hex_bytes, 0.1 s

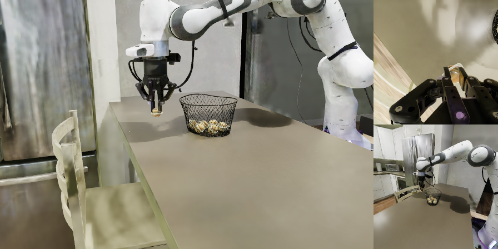R -102 248 1086, -1 100 -1, 97 0 -24, 19. Camera 334, 0 27 96, 100 1 0

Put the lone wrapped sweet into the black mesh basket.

8068C57437FE7FD777C90
